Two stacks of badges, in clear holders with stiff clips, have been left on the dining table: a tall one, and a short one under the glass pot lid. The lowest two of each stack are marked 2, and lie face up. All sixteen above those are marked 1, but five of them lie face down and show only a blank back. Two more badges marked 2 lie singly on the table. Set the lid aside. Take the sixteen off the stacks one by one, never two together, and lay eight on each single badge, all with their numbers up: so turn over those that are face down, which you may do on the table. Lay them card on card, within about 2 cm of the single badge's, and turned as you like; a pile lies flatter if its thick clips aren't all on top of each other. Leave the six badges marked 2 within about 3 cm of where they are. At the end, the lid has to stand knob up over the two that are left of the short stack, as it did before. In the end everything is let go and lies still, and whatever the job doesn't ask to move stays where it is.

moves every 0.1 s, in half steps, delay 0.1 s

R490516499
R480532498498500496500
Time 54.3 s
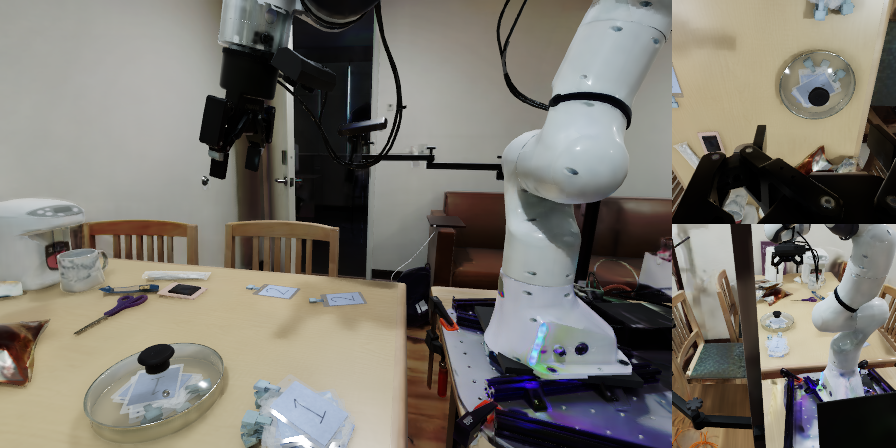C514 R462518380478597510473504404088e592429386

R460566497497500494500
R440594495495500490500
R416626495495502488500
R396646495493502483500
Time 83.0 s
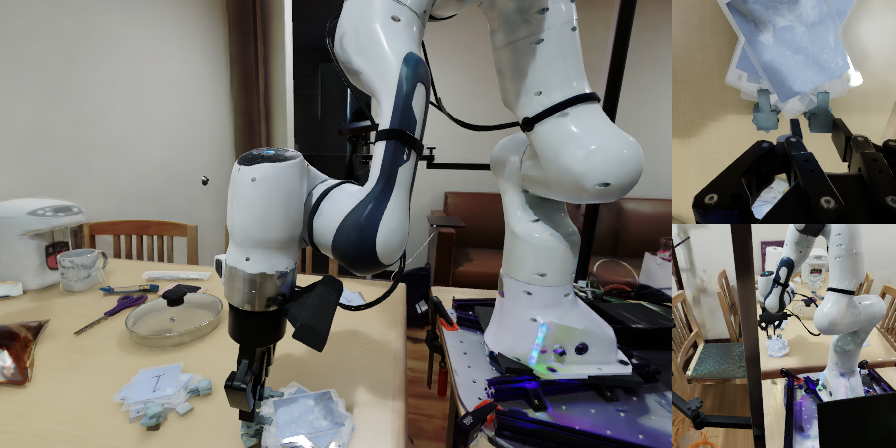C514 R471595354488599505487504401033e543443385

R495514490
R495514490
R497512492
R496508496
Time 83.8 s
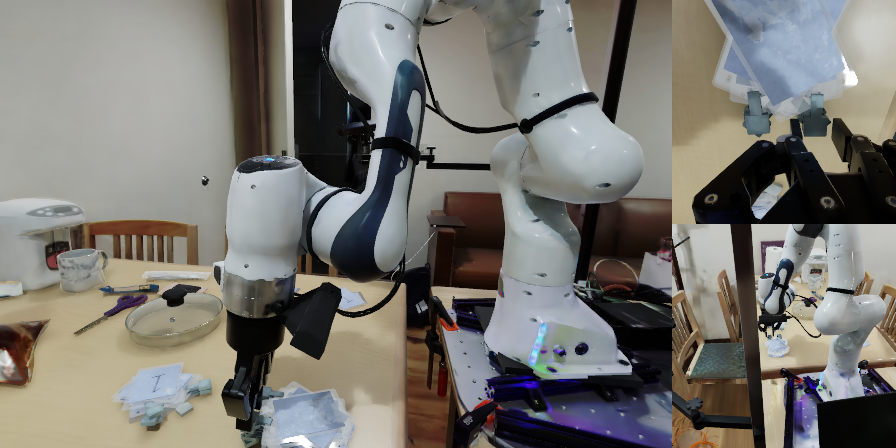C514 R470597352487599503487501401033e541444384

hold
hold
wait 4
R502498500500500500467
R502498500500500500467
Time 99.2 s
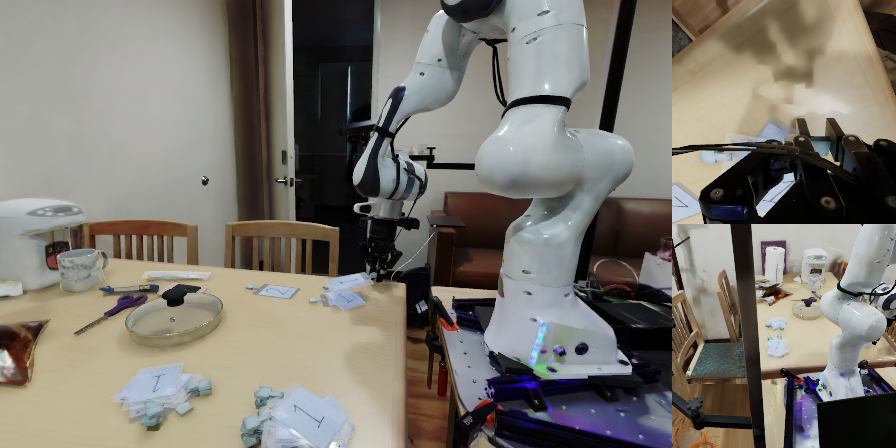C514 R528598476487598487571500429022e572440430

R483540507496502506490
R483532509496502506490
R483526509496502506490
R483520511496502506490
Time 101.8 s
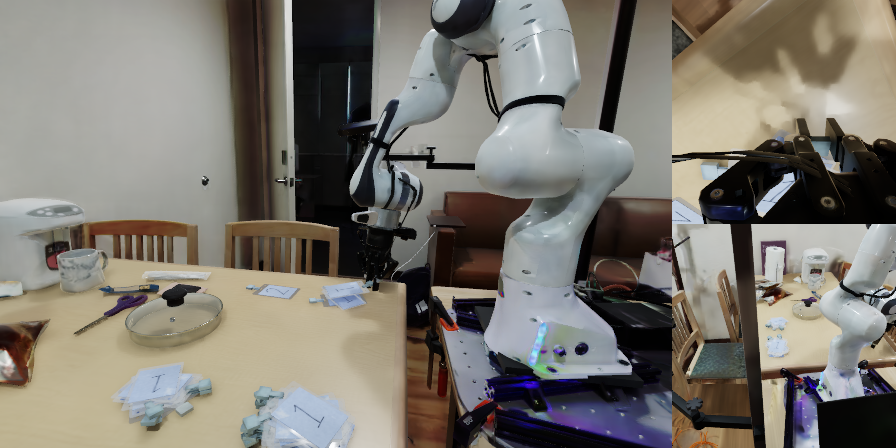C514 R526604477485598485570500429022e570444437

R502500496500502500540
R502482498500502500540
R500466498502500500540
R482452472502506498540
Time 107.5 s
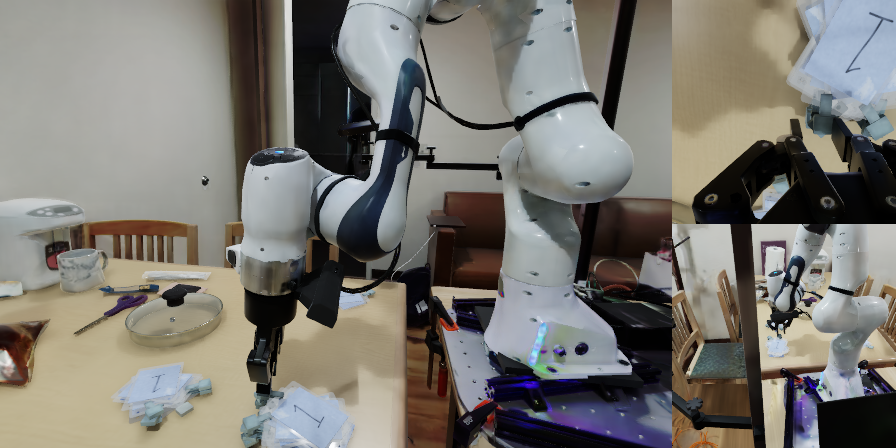C514 R474595368490599510494509401033e545441391

R493516483494498503500
R493516483494498503500
R494514481492500501500
R494512481492500501500
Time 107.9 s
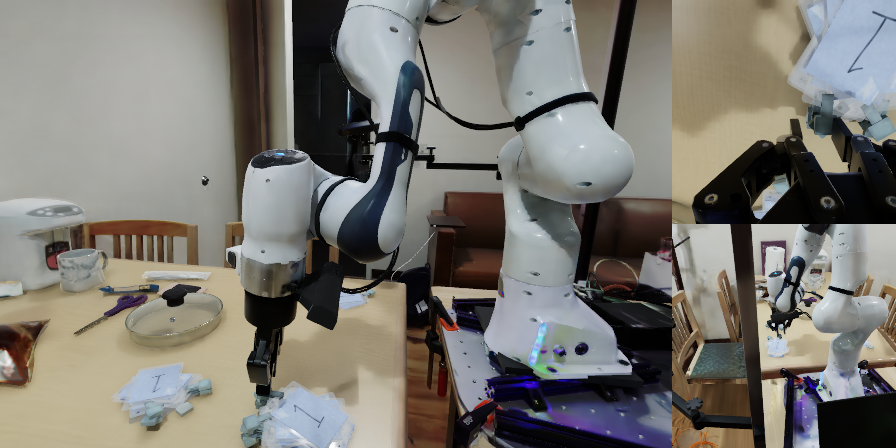C514 R473595368489599510494509401033e544442391

R494512481492500501500
R495512484492500501500
R497512486494500501500
R497510490
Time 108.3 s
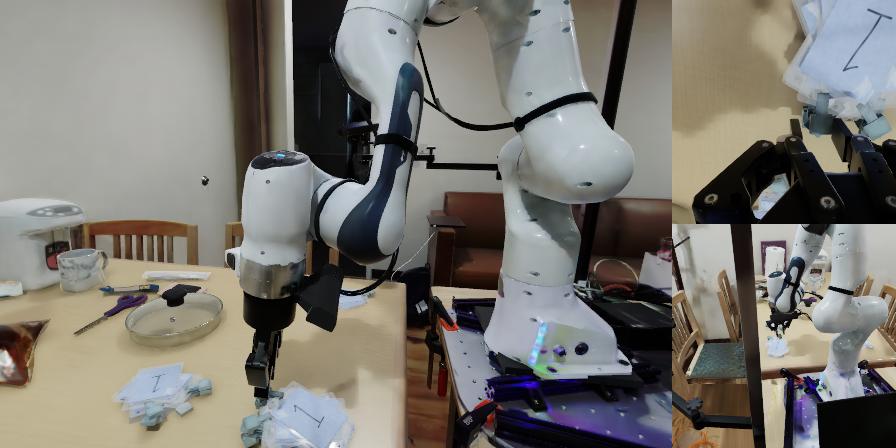C514 R473596366488599508494507400033e543442391

R496504496
hold
hold
hold
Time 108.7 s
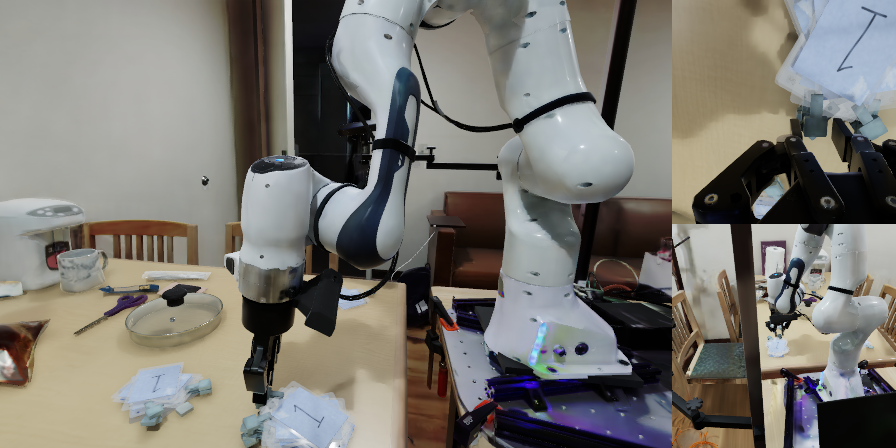C514 R472597365488599506494506400033e542443391

hold
hold
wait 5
R502498502500500500467
R502498500500500500467
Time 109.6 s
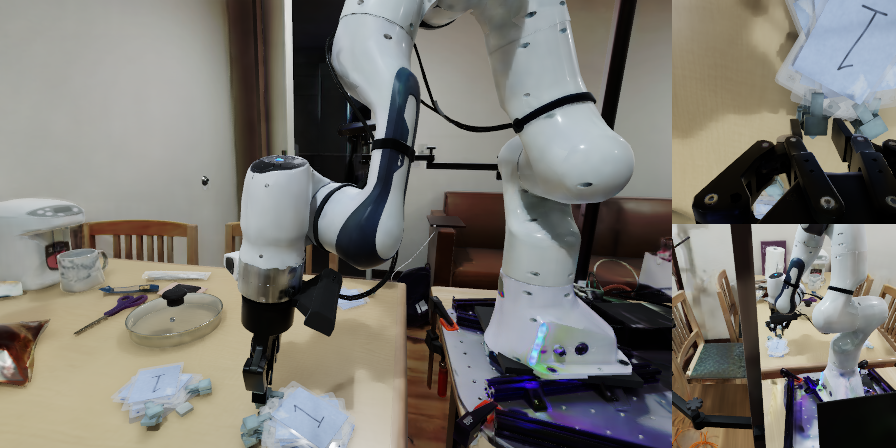C514 R472597365488599506494506400030e542443391

R502498500500500500470
R502498500500500500479
R502498500500500500480
R502498500500500500480
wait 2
R504500500
R504500500
R504482500
R502462502
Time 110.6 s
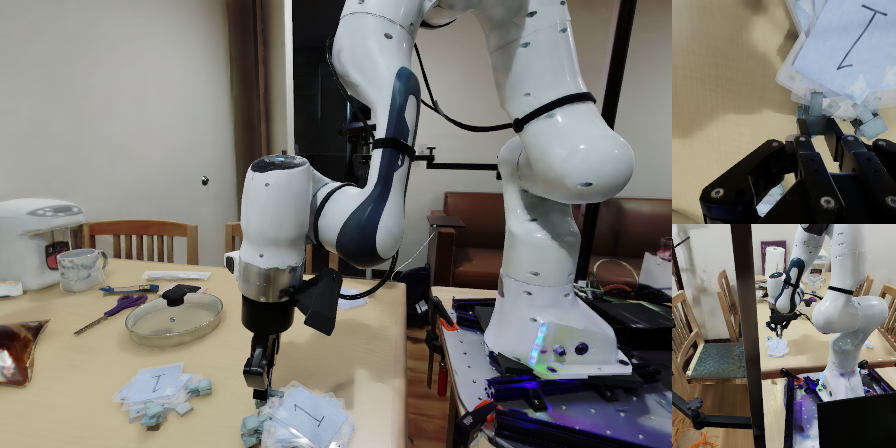C514 R472597365488599507494506400020e543442391

R506446529498508498490
R509438559498514498490
R519452614498526496490
R525468653498536496490
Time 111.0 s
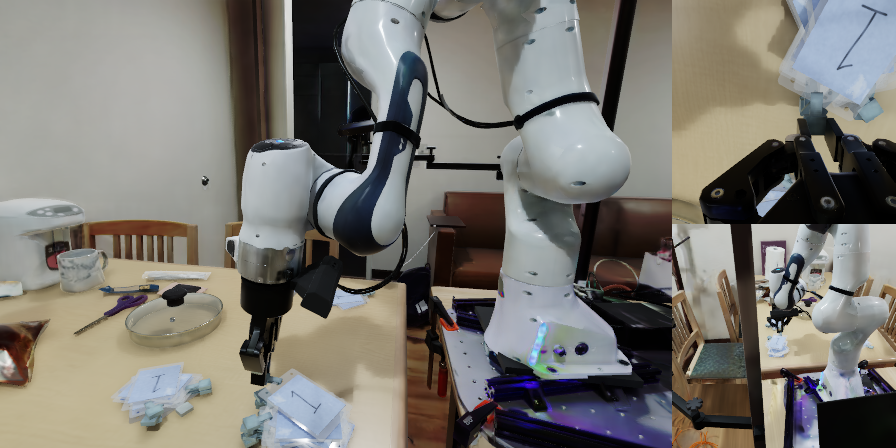C514 R471590370487599505486503401020e548439393

R531484677497542494490
R531492685495546494490
R529496685495548494490
R525496683492548495490
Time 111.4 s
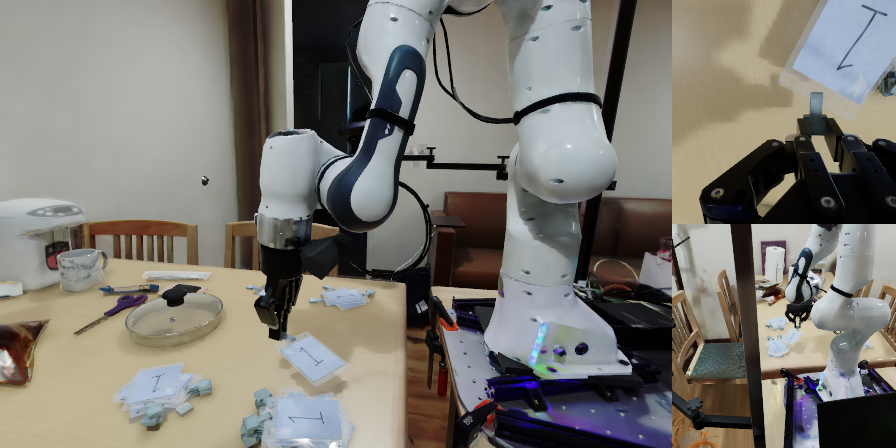C514 R475587398491599506462502407020e555436399

R529498677492548495490
R533500675492548495490
R544506672494548496490
R550510671493548493490
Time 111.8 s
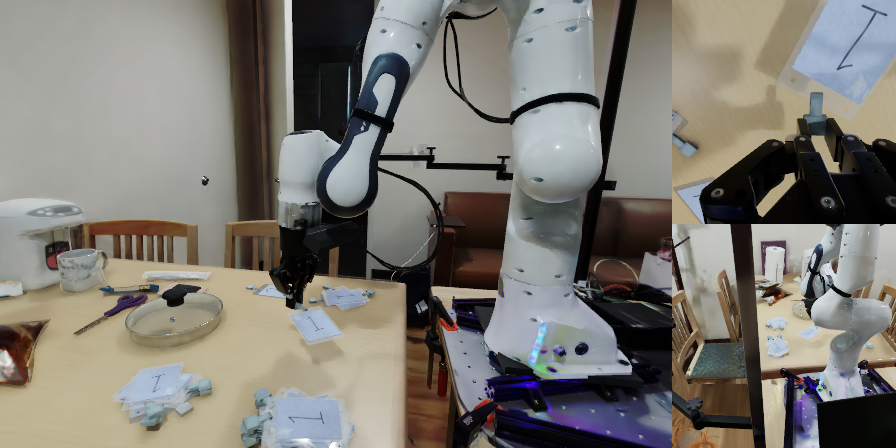C514 R480587425492600505439499421020e557436405

R558516667493548493490
R562522666493548493490
R567530662493546493490
R571536660491546491490
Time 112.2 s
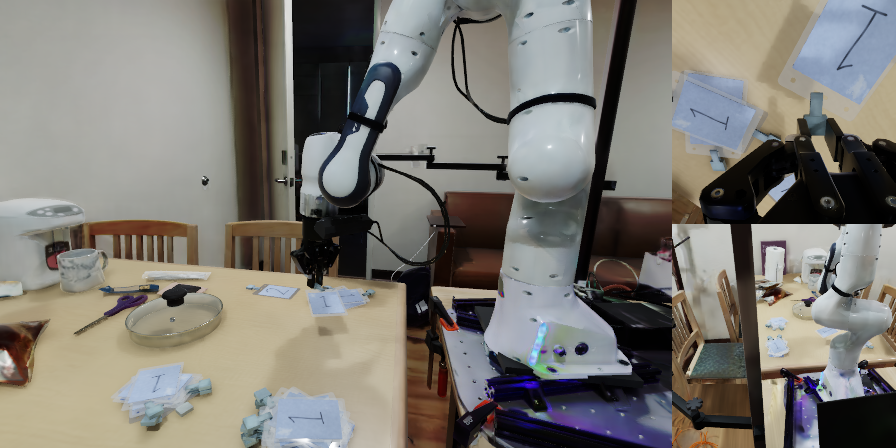C514 R490588451494600505420498440020e559437412

R573540661491546491490
R571542660489546491490
R562540646489542493490
R555540631491536493490
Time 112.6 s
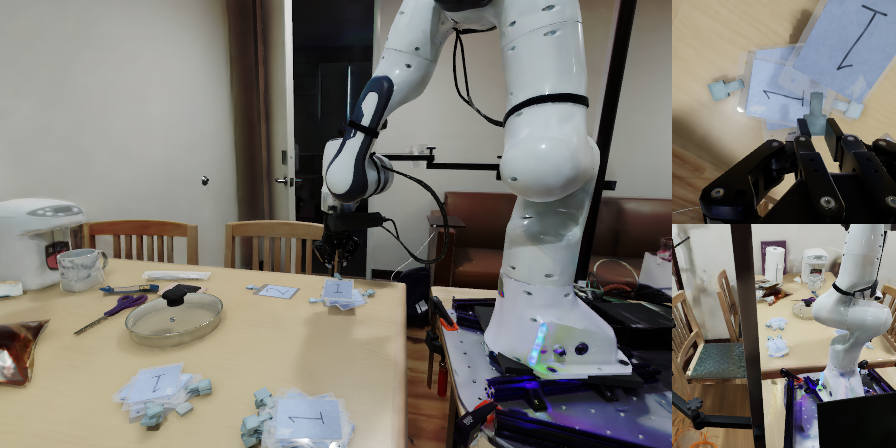C514 R504591477498600504406499465020e559440421

R538542600490526495490
R524546572490518495490
R509552541490510495490
R500558522492504495490
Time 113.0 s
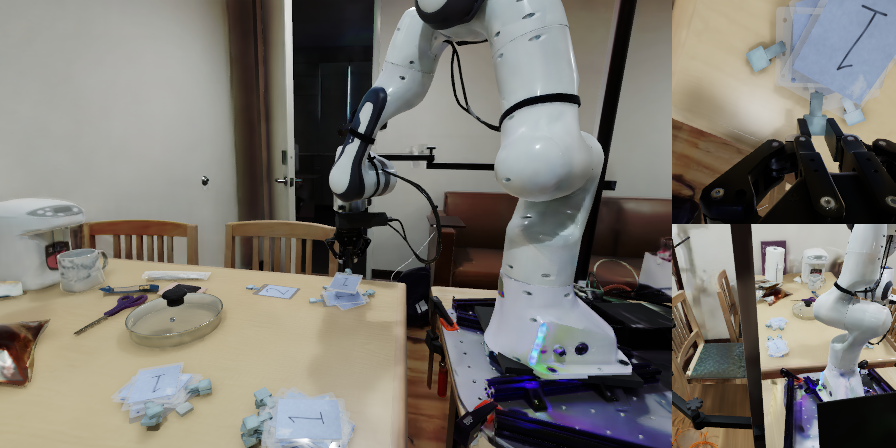C514 R509595487499600503403500475020e558443427

R495556510492500497490
R495550508494500498490
R493542509
R491536509
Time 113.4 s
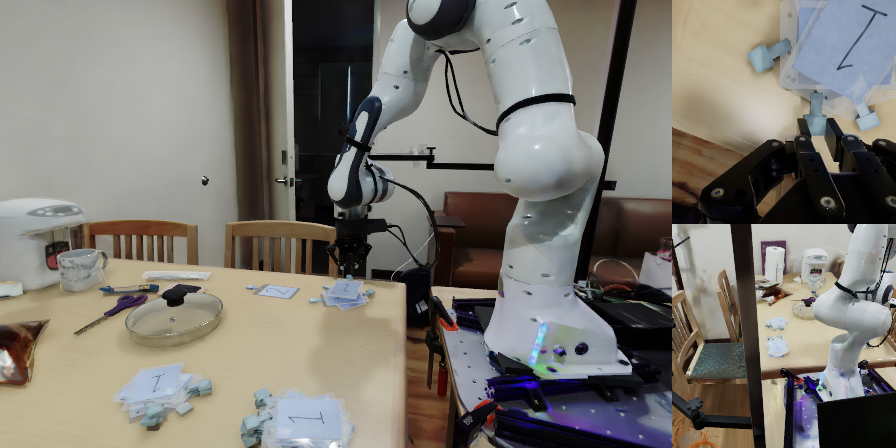C514 R510600487501600501403501476020e555445430

R491528511
R491524509
R491520509
R491520509
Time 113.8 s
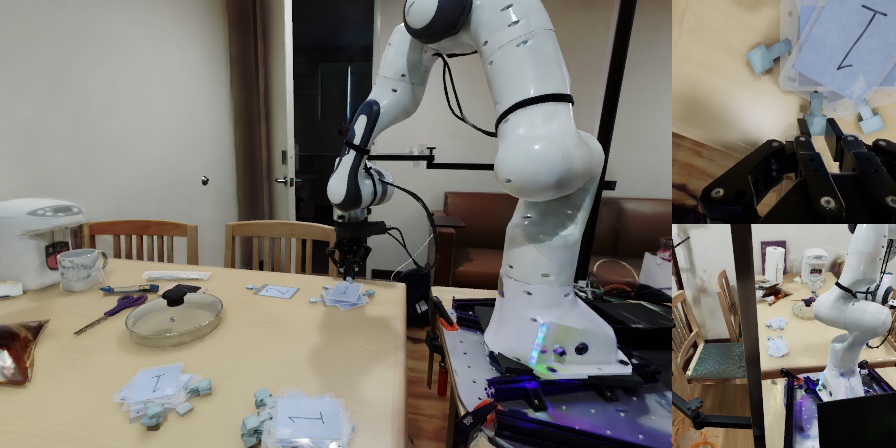C514 R509601487501600501403501476020e554447431

R491520509
R491520509
R493518507
R496514506
R496508504
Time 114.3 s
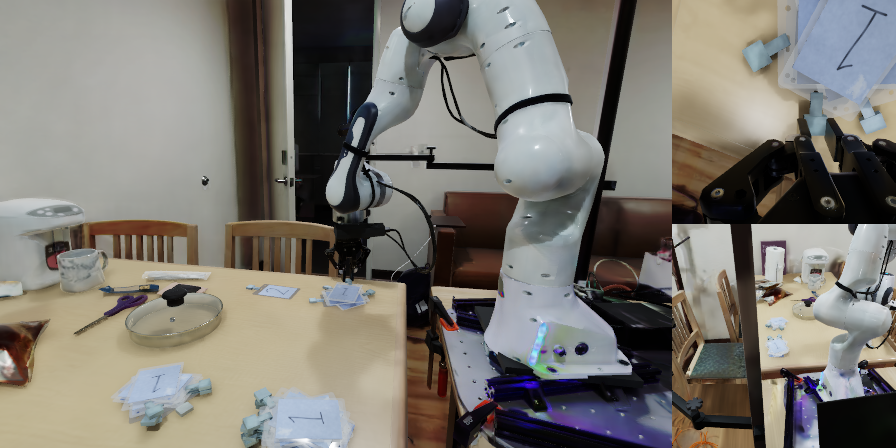C514 R509603488501600500403501476020e553448432

hold
hold
R500496498
R502496496
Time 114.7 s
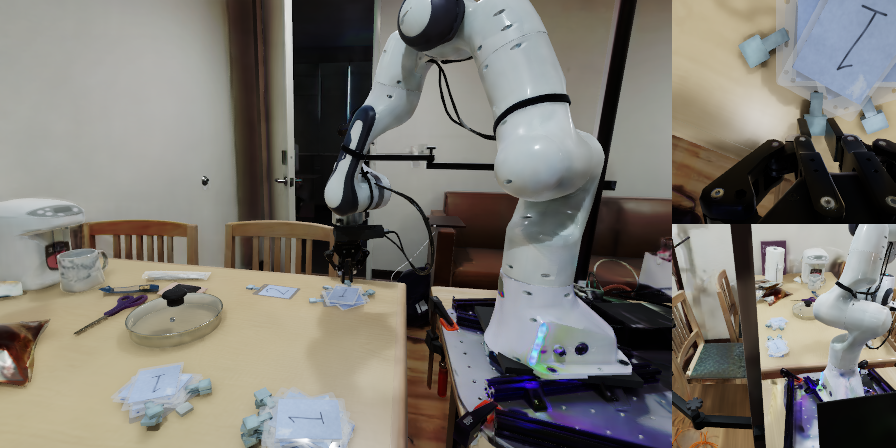C514 R508604489500600500403500475020e553449433

R502496496
R502496496
R502496496
R504496498
R504496498
R504496498
R502496496
R502496496
R502496496
R502496496
R502498496
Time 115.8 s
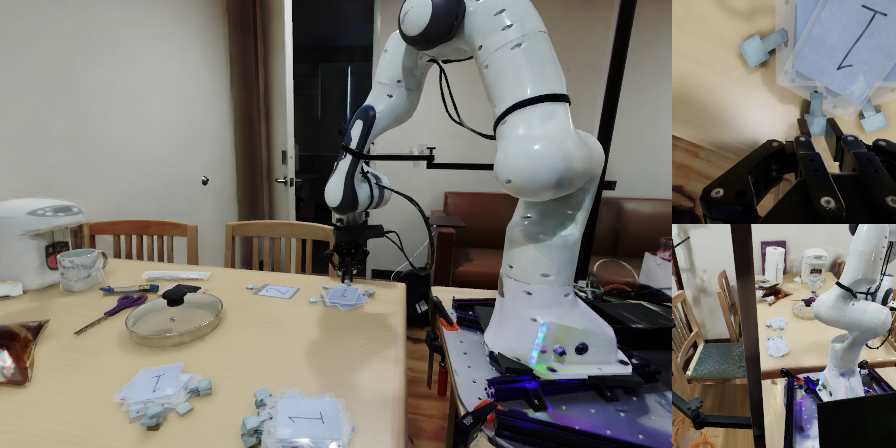C514 R508603489500600500403500475020e553448433

hold
hold
hold
hold
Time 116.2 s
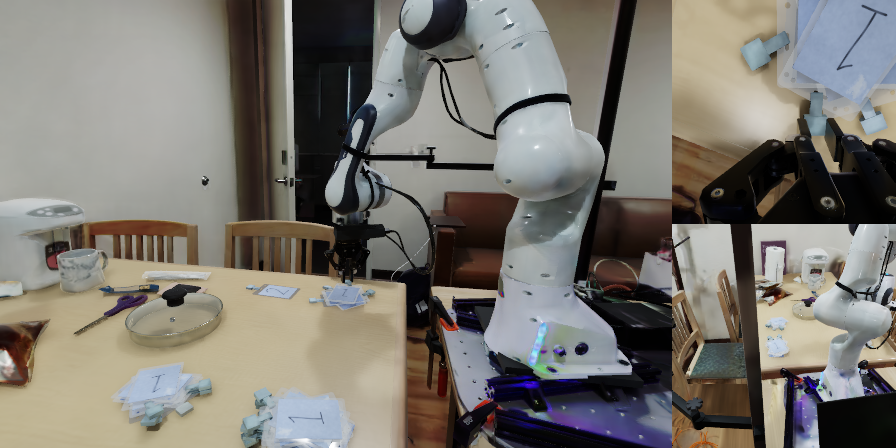C514 R509603488500600500403500475020e553448433

hold
R500500502500500500540
R500498502500500500540
R498482500500500500540
R498464500500500500540
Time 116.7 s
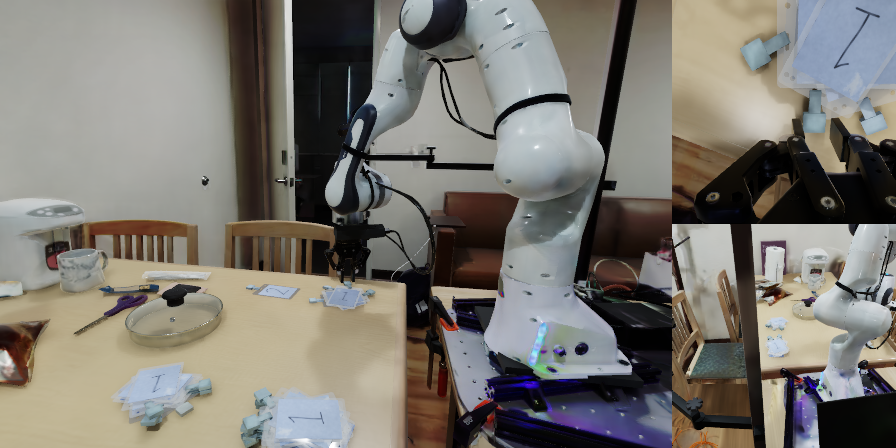C514 R509603488500600500403500475039e554447432

R485454469500488500540
R473448436498476498540
R455454388498460498532
R442464355498448496523
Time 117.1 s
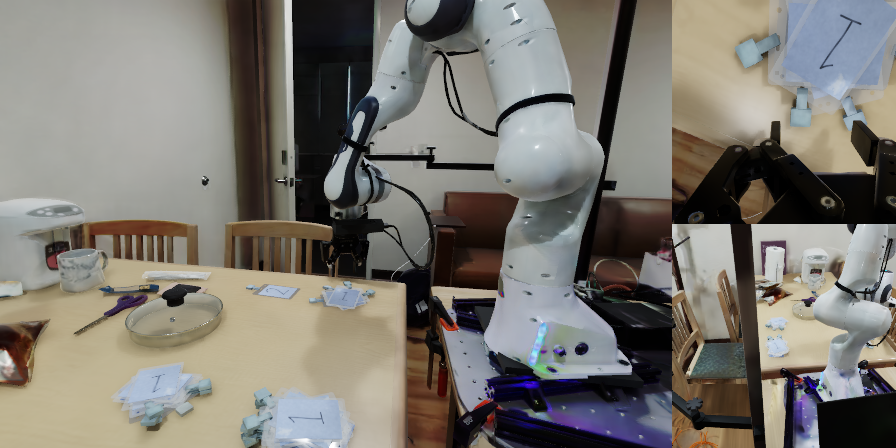C514 R504597483498600501406499467074e555444427

R435470336499440494514
R436476332501436494505
R435476336501436494500
R437476340500436496500
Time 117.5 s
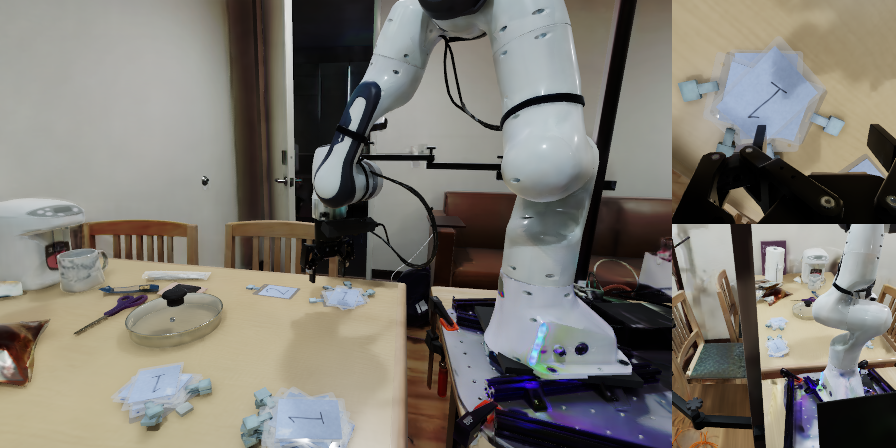C514 R492594458498600500420498440088e555440418

R441476343502436496500
R445478343502434496500
R453478342502434494500
R461478338502434494500
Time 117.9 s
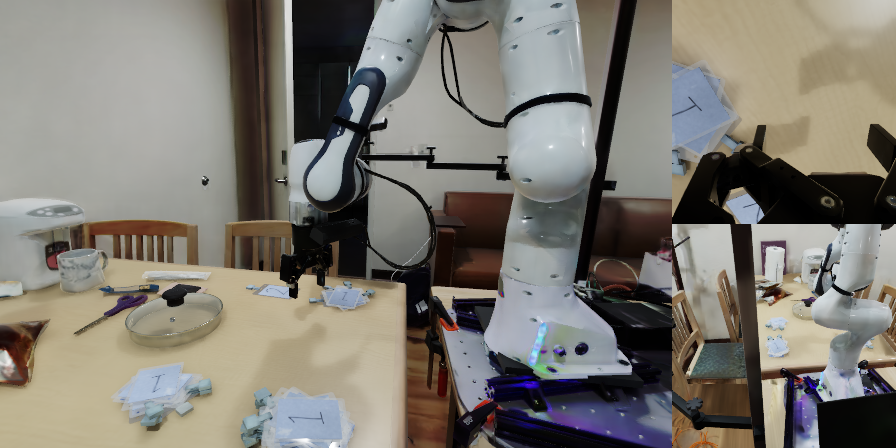C514 R481591429498600499447498415088e554438409

R474478337504434494500
R482476334504432496500
R494476333504432496500
R500476333504434496500
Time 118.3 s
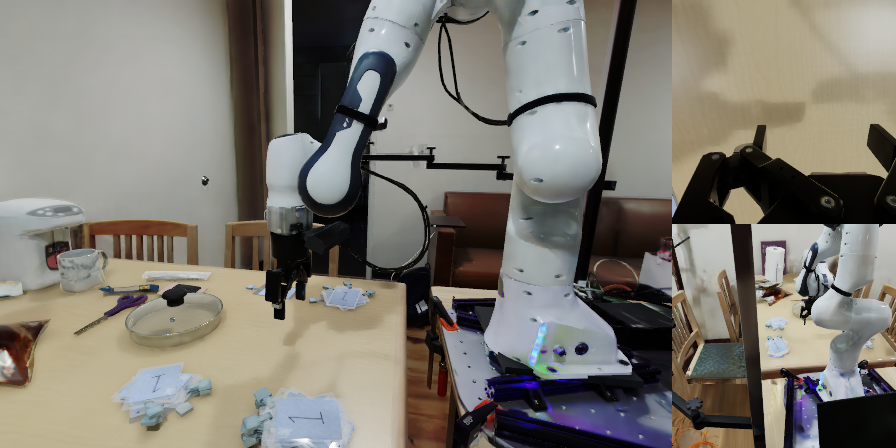C514 R477589405498600498474498403088e554437403

R504476336504434496500
R504476336506434497500
R502478338506436499500
R499478339506436499500
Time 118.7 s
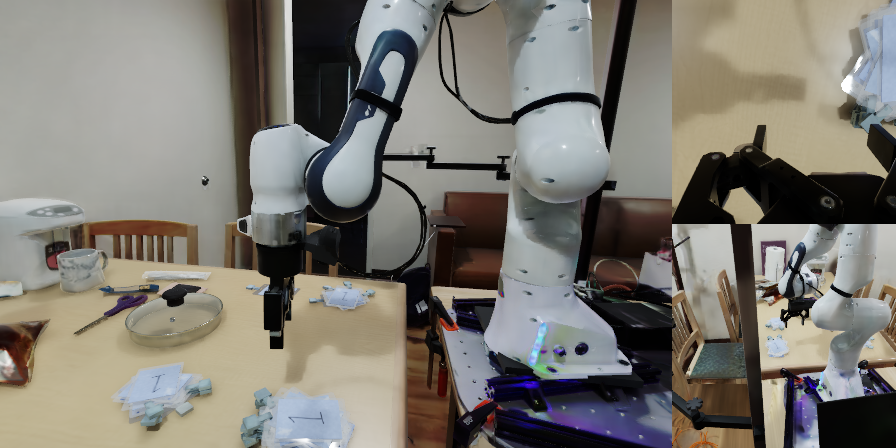C514 R478586378499600498507498400088e555436396

R494480359504444498500
R488480377504450498500
R483486412504462498500
R483492436504472498500
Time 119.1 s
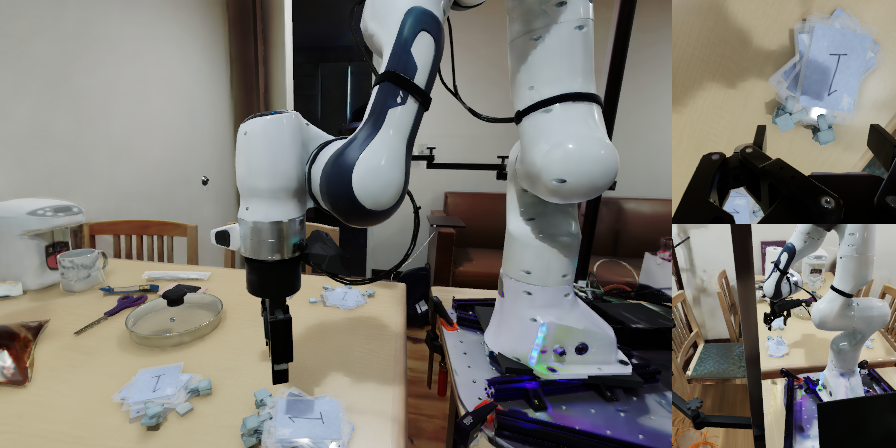C514 R479583358499600499533499406088e555436391

R483498464504482496500
R483502483502490496500
R485504493502494496500
R484504495
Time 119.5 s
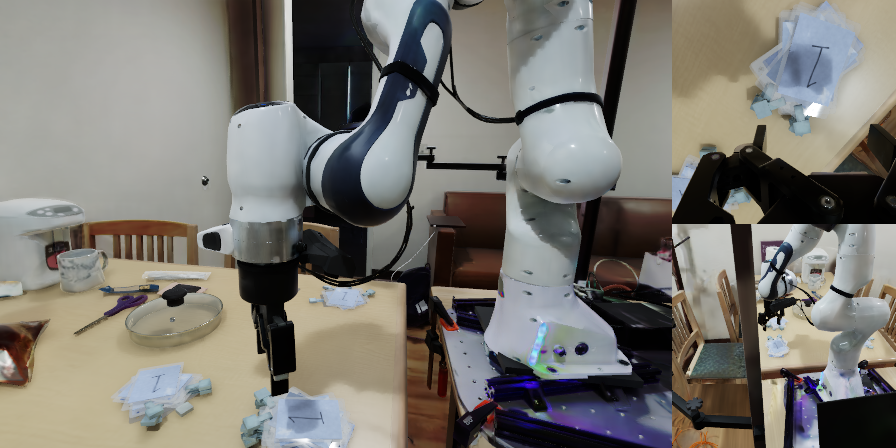C514 R478582354499600499539499408088e555436390

R486504495
R486504497
R486504495
R490504497
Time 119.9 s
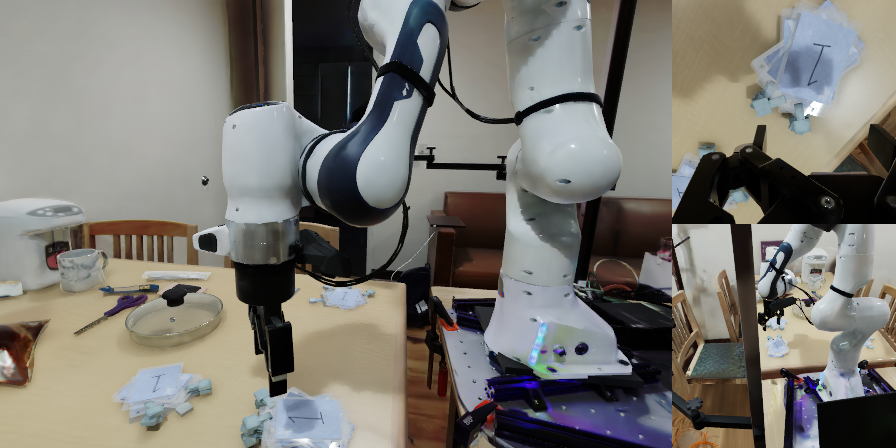C514 R477582353500600500541500409088e554436390

R494504498
hold
hold
hold
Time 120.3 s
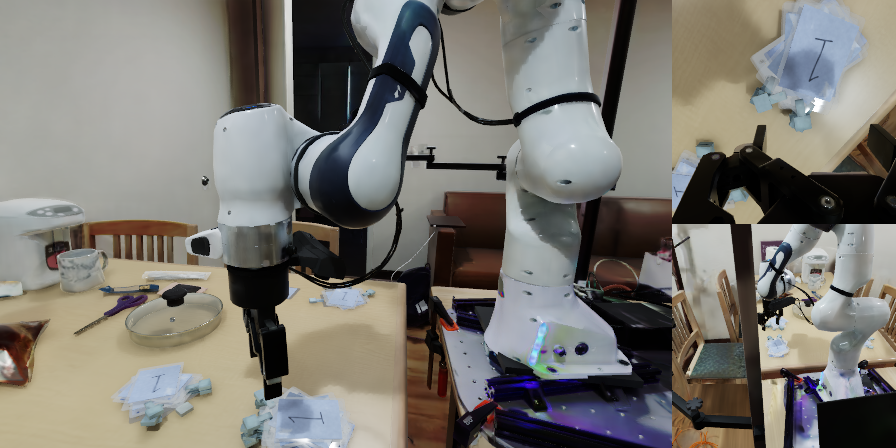C514 R476583353501600500541499409088e552437390

hold
R502496502
R502496502
R502496504
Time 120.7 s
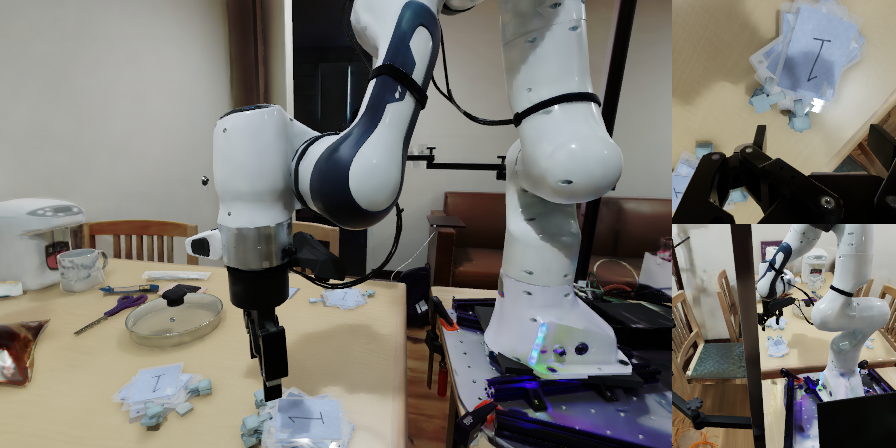C514 R476583353501600500540500409088e552437390

R502496502
R502496502
R502496502
R494514499503494506460
R486530497505486510460
R477554492507476515460
R467574481504470518460
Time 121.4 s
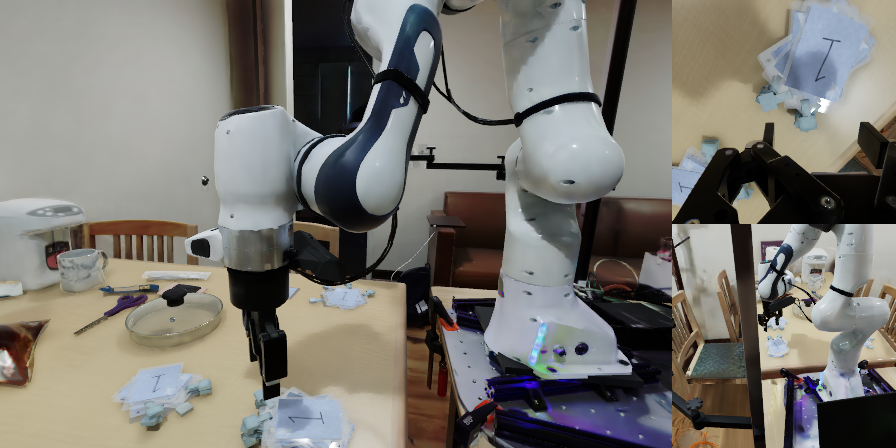C514 R475584355496600505546506411066e550438390

R472578478501476514467
R476572476497482510477
R480558478494490505486
R482546480494494503495
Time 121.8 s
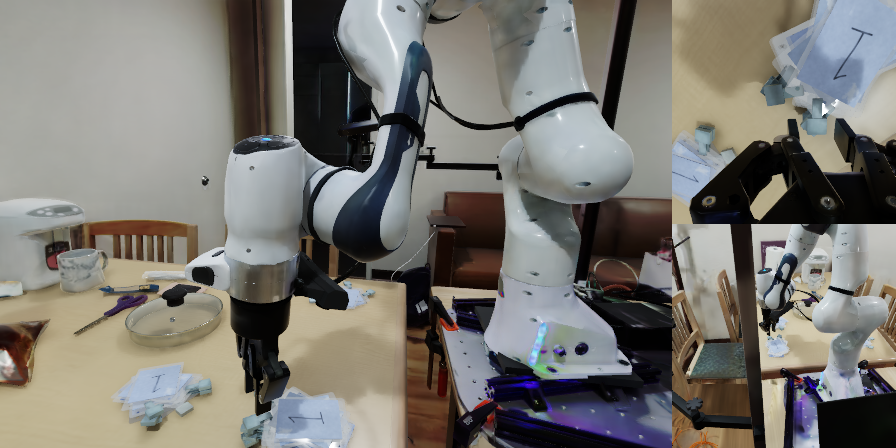C514 R473593354490599508554512417033e544442389

R486534481492498501500
R490528481492498501500
R492524481492498501500
R493522483494498501500
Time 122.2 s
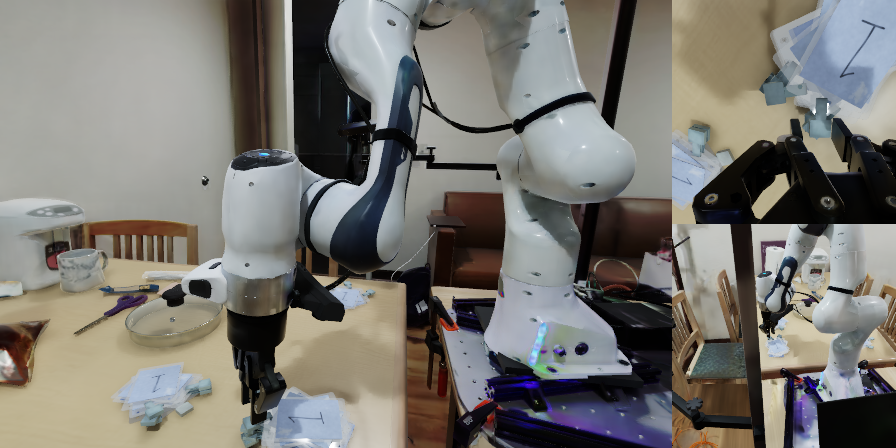C514 R471595354490599507555512417033e541444388

R495520484494500501500
R495520484494500501500
R495518484492500501500
R495518484492498501500
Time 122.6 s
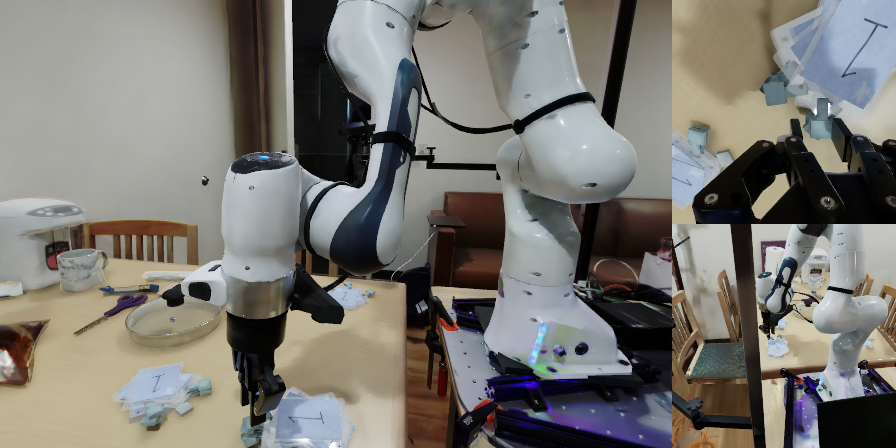C514 R471596354489599508555512417033e541444388

R495516484492498501500
R497516484492498501500
R497516486494498499500
R499512492
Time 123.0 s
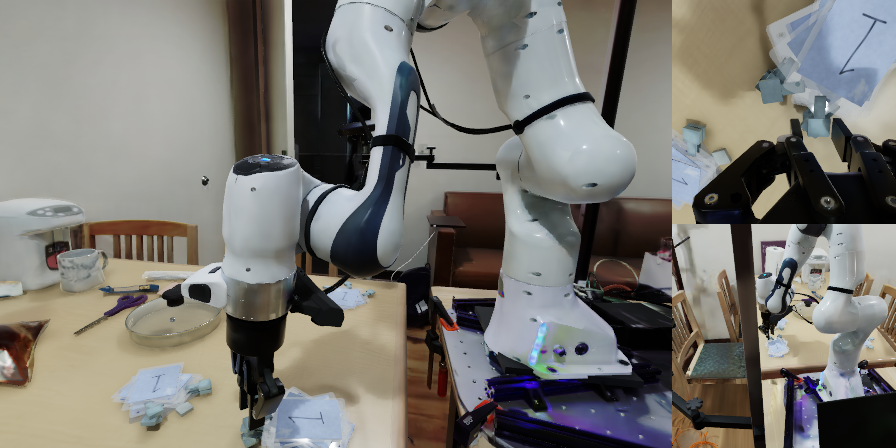C514 R471597352489599505555511417033e540445388

R496506496
hold
hold
R500496502
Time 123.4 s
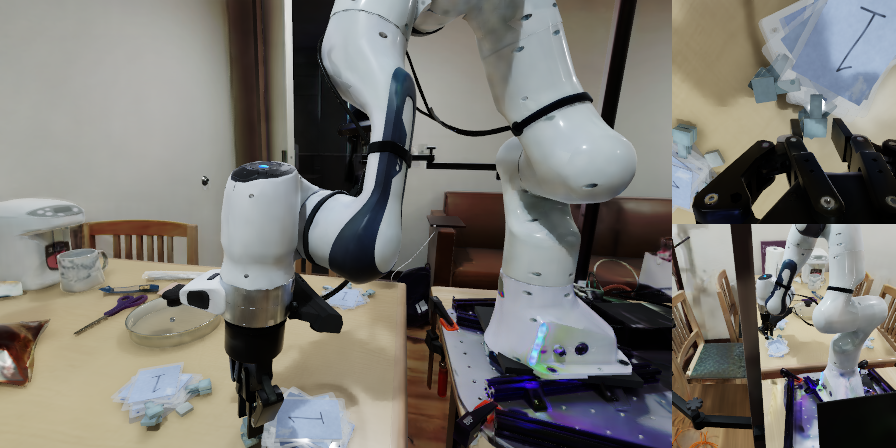C514 R471599351489599504555510417033e538446388

R502496502
R502498502
R502498502
R502498502
R502498502
R502498502
